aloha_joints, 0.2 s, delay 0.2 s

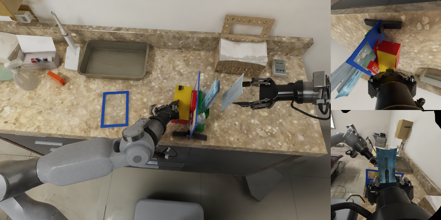R joints -90 -44 56 70 98 8 -79, 529 -178 239, 16 87 -47, 97 -4 24, 56. L joints -62 -44 69 -120 26 0 54, 547 4 134, 79 -37 -49, 19 91 -37, 0. Camera 176 24 821, 43 3 -90, 8 -100 0
[-1.085, -0.772, 1.209, -2.094, 0.445, 0.000, 0.938, 0.00, -1.573, -0.774, 0.980, 1.222, 1.709, 0.137, -1.381, 0.63]

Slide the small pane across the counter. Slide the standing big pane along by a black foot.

[-1.035, -0.774, 1.197, -2.093, 0.482, 0.006, 0.940, 0.00, -1.609, -0.779, 1.046, 1.243, 1.739, 0.033, -1.359, 0.16]
